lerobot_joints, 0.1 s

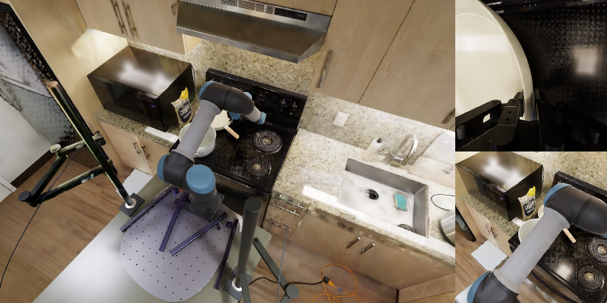R joints -181 -18 69 -141 -69 -1, 753 212 110, 0 36 -93, 0 -93 -36, 10. Camera -435 -337 1446, 55 27 -79, 44 -90 0
{"j1.pos": -180.8, "j2.pos": -18.1, "j3.pos": 69.0, "j4.pos": -140.8, "j5.pos": -68.7, "j6.pos": -0.9, "grip.pos": 12}

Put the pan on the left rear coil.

{"j1.pos": -180.4, "j2.pos": -17.3, "j3.pos": 68.5, "j4.pos": -140.7, "j5.pos": -68.9, "j6.pos": -0.4, "grip.pos": 0}
